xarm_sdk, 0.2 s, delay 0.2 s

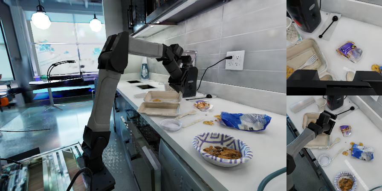R 503 42 114, 72 7 -69, 10 -100 0, 25. Camera -103 -444 283, 58 78 -23, 80 -60 -4
arm.set_servo_cartesian([502.9, 42.0, 114.4, 179.9, -46.0, 5.8])
arm.set_gripper_position(289)

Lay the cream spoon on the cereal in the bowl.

arm.set_servo_cartesian([486.3, -7.9, 87.3, 180.1, -39.8, -1.0])
arm.set_gripper_position(291)
